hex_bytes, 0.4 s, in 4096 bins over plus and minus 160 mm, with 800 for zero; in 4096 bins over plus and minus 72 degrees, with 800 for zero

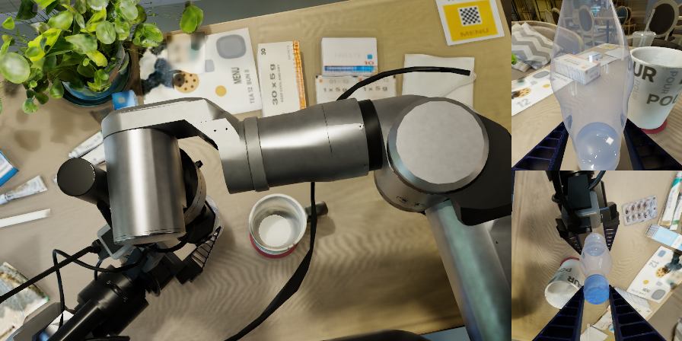R -92 814 129, 0 100 0, -58 0 82, 33. L -88 961 131, 69 17 71, 72 0 -70, 65. Camera 1040, 0 98 21, 100 0 0

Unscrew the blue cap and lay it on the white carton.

8037FE71D800800800FFF804801800800800800C5A
